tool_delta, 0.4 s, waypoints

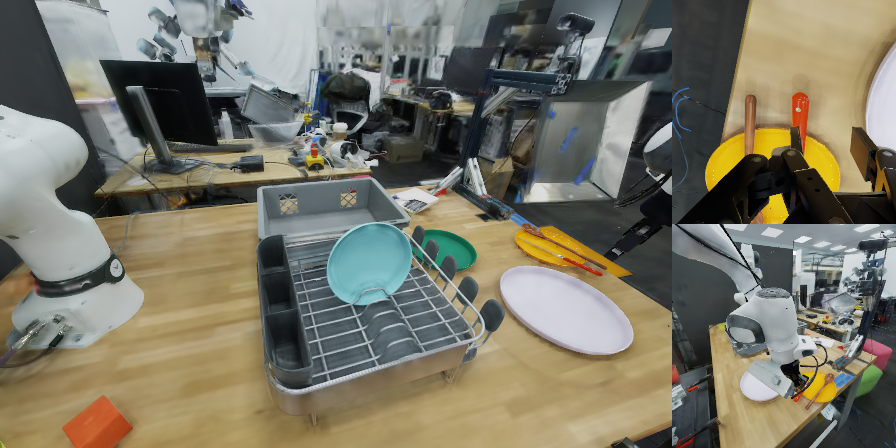R 674 397 501, -10 98 16, -85 -1 -52, 41. Camera 496, 1 54 84, 100 -2 0

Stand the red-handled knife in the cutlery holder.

R491489515501498498501
